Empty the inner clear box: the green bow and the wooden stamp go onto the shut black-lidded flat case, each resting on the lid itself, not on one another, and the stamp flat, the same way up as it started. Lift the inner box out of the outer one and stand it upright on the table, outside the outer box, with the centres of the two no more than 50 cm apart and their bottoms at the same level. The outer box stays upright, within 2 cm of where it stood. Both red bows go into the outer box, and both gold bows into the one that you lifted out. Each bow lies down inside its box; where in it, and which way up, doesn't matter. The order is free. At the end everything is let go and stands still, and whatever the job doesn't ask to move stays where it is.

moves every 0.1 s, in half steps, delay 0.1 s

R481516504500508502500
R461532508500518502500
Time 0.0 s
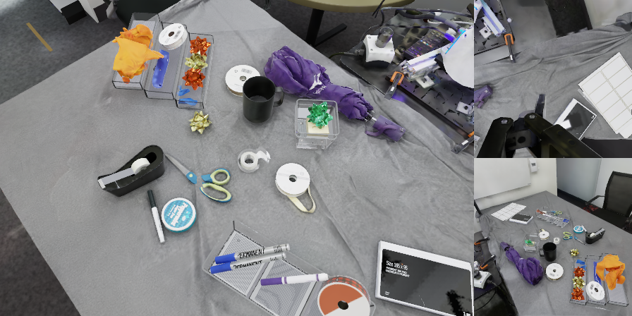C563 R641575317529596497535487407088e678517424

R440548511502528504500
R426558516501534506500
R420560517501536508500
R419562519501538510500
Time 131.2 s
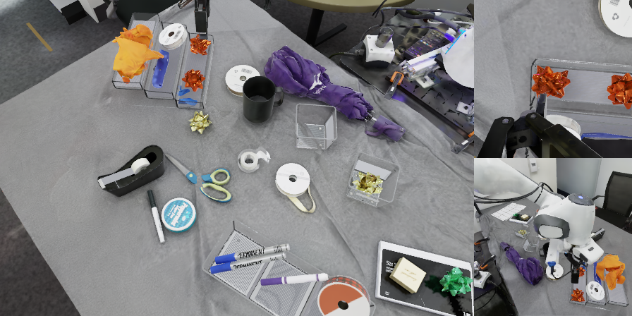C563 R477666432499600503496503400087e589554418

R464578518492502497500
R470576517492502497500
R476566513494502497500
R480560514494502497500
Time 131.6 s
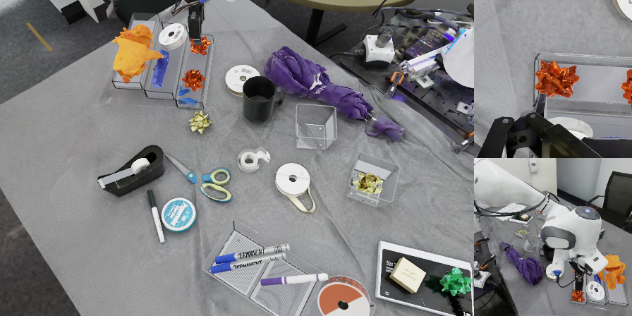C563 R474673434499600503495503400087e585562419

R482554514494502497500
R483550512492502497500
R485550512492504497500
R487548511492504497500
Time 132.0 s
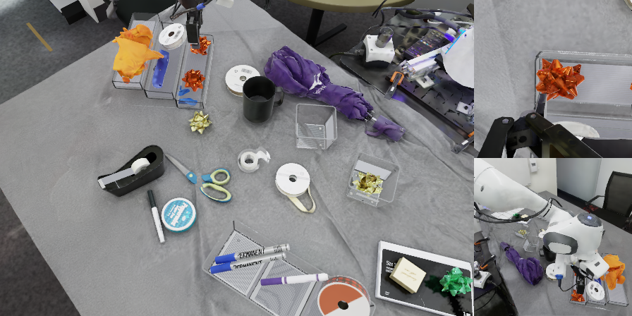C563 R472677435499600503494503400086e583566419

R491548511494502497500
R491548511494502497500
R491544509494502497500
R493538509494502497500
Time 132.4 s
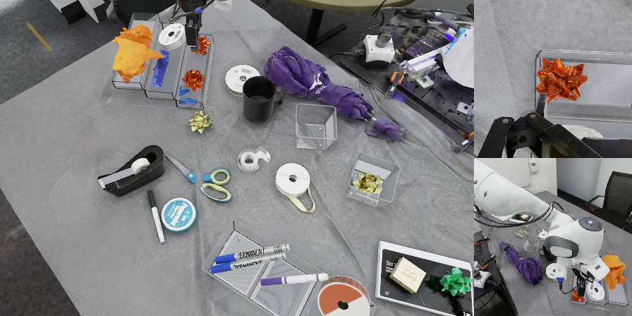C563 R472680436499600503494503400086e582568420

R493534509494502497500
R495530508494502497500
R495528508494502497500
R497528506492502497500
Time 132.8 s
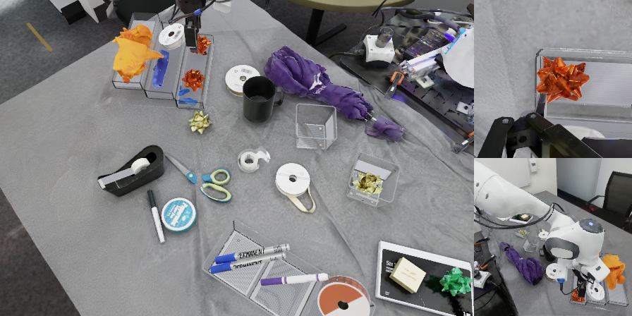C563 R471681436499600503494503400086e582570420

R497526506494502497500
R495516506
R494506501
R494496495
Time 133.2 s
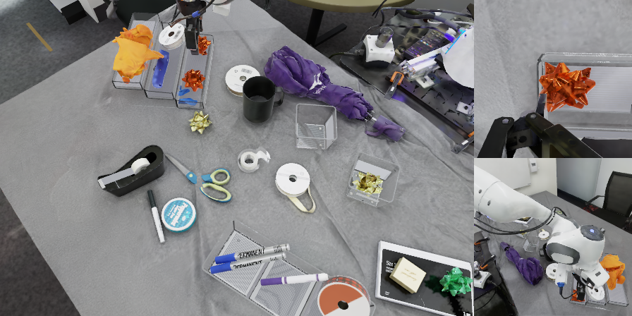C563 R471685437501600501492501400086e581573421

R497492494
R500494496
R502496498
R504500500
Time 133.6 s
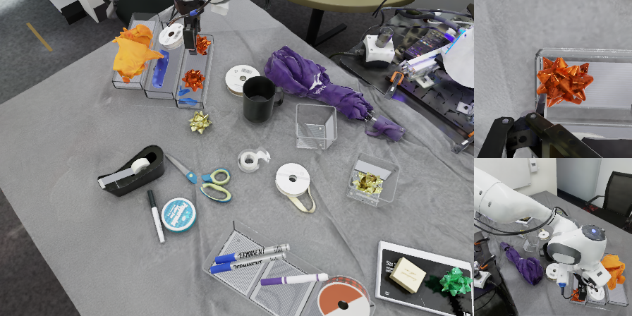C563 R470684437500600501493501400086e581574421

R504500500
R504500500
R504500500
R504500500
R504500500
R504500498
R504500498
R504500498
R502510500
R500516500
R498522502
R496520502
R494522501
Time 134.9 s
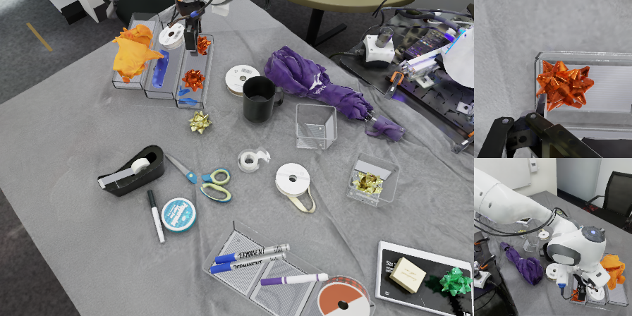C563 R471686437501600500493500400086e581575421

R492522501
R492522501
R490524503
R488520503
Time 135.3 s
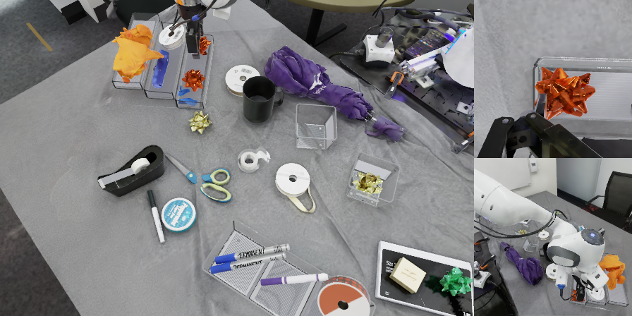C563 R473689436503600500493500400086e580576421

R486514502501500506460
R484510502501500506460
R481506504501500506460
R484506502501500506466
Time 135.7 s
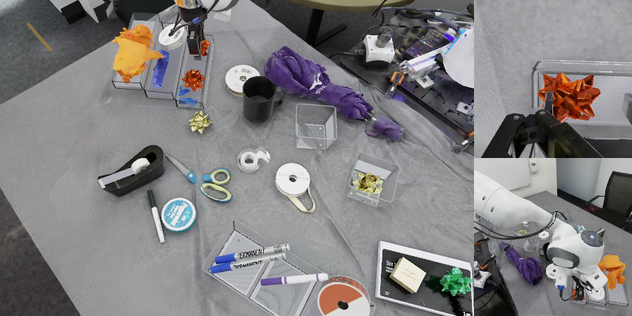C563 R473690436503600500493500400064e580576421

R484506502501500506476
R486506502499500506487
R490506503
R494504501
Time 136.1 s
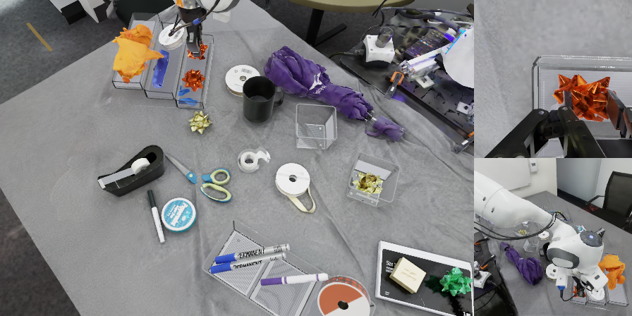C563 R471690437500600500493500400041e580577421

R496502502
hold
hold
hold
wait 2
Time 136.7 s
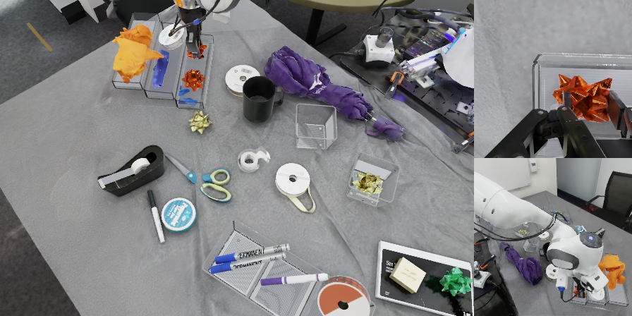C563 R471690437500600500493500400041e580577421

R500500500500500498536
R500500498500500498536
R502500498500500498533
R504500498500500498523
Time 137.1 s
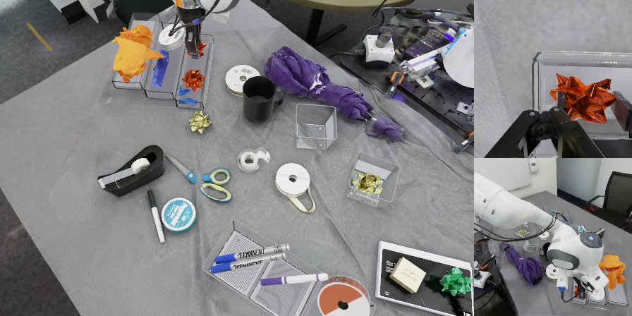C563 R470691437499600500493500400062e580578421

R504498500500500498514
R504496500
R504496500
R504498500
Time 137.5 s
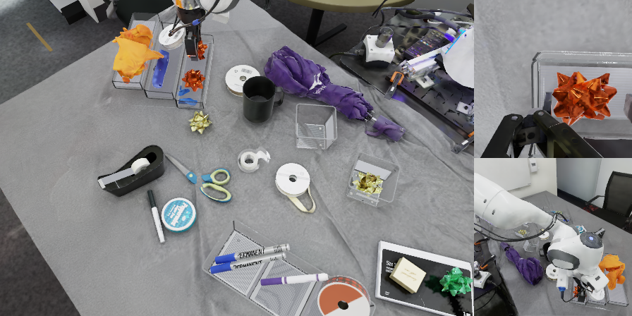C563 R470691437500600500493500400076e580578421

R504498500
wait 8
R502504502
R502510504
R501514506
R501516508
R501516508502500500460
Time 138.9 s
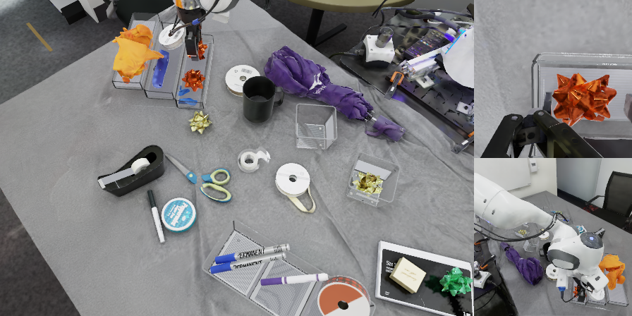C563 R471691437500600500493500400076e580578422

R499514506502500500460
R497512506502500500460
R498510504502500500460
R498510504502500500460
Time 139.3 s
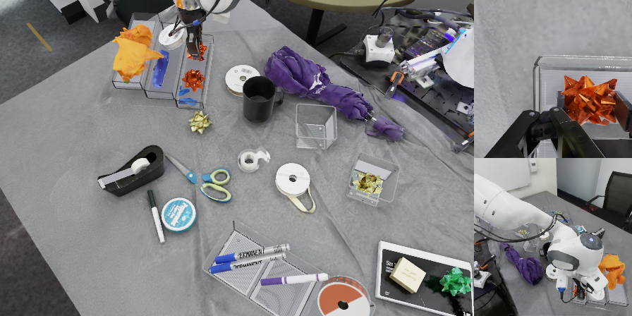C563 R471692437501600500493500400043e580578422

R498510504502500500460
R496508504502500502467
R498510500500500500477
R500514498500500500480
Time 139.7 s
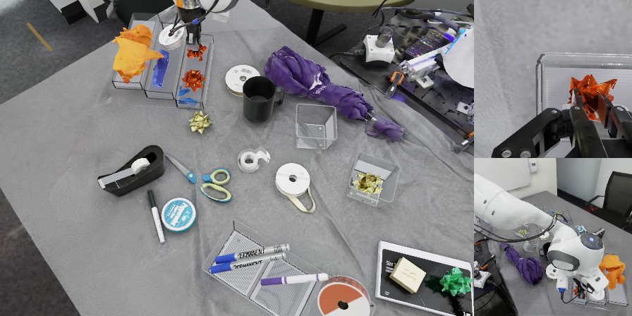C563 R471691438500600500492500400020e580578422

R500512498500500500480
R500512498500500500480
R500512498
R500512498
R500512498
R500512498
R500512498
R500512498
R502512498
R502512498
R502512498
R502512498
R502512498
R502512498
R502512498
R502512498
R502512498
R502512498
R502512498
R508498497
R514482498
R517456496
R519432496
R519406496
R519382494
R525370489500494498490
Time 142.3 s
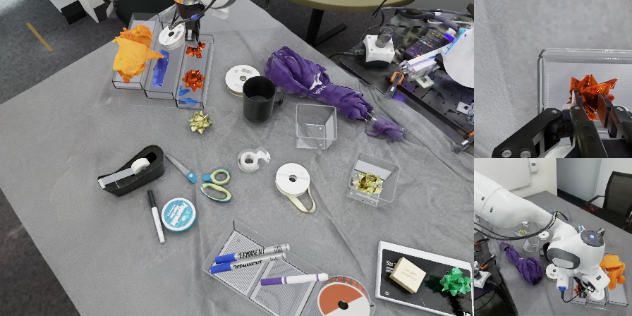C563 R470685438499600500492500400020e581575421

R530368485500490498490
R541374476500484496490
R550382469500480496490
R567402455500478496490
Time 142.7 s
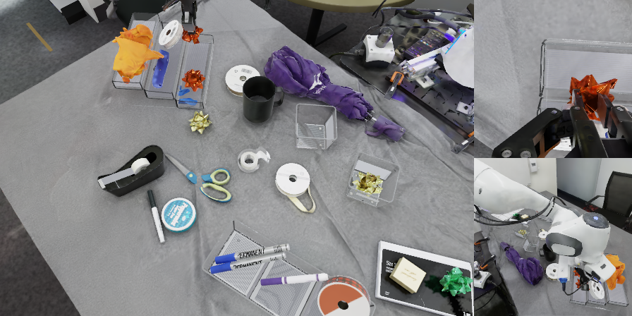C563 R470670436499600500498500400020e584565420

R583418443500476496490
R596438434500478496490
R602450431500480498490
R604460431502480500490
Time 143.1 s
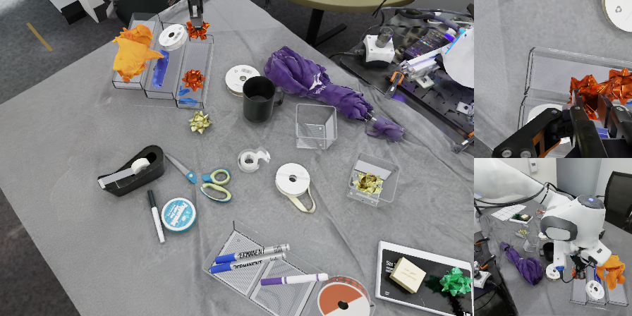C563 R477663428501600500508500400020e588555418

R606466431502482502490
R606470431502482502490
R606470431502482502490
R606470433502480504490
